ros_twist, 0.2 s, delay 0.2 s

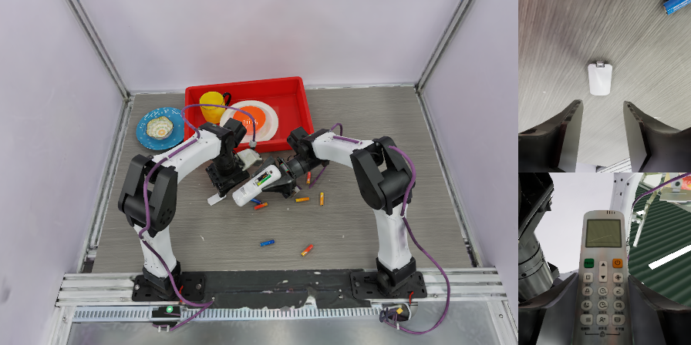R 241 38 175, -50 86 -10, -86 -51 0, 47. L 288 168 60, 1 -3 -100, -85 -52 1, 43. Camera -176 18 947, 50 3 -86, -1 -100 -4

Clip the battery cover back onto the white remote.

right_twist: {linear: {x: 0.000, y: 0.000, z: 0.000}, angular: {x: 0.00, y: 0.00, z: 0.00}}
right_gripper: {position: 0.036}
left_twist: {linear: {x: 0.000, y: 0.000, z: 0.004}, angular: {x: -0.01, y: 0.01, z: 0.00}}
left_gripper: {position: 0.044}
